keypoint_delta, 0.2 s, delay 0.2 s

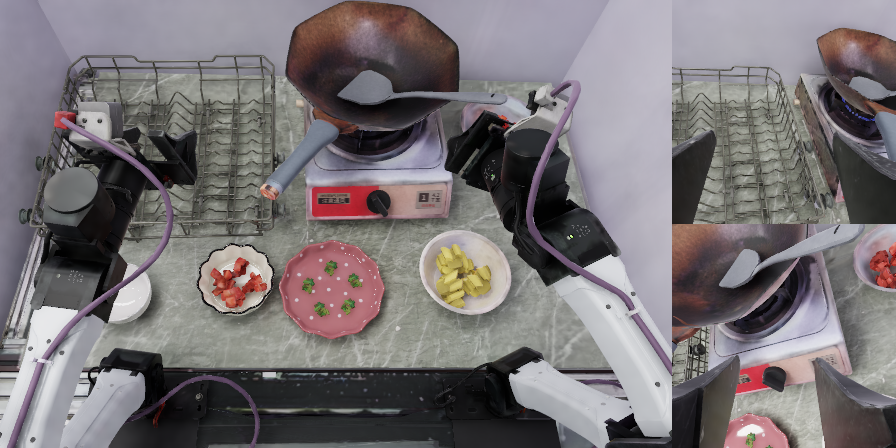R 230 633 488, -4 31 95, 93 37 -7, 56. L -227 609 477, 17 -3 98, 96 -21 -18, 89. Camera 956, 4 87 48, 100 -4 0

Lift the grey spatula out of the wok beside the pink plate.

R484523537568446515530484494
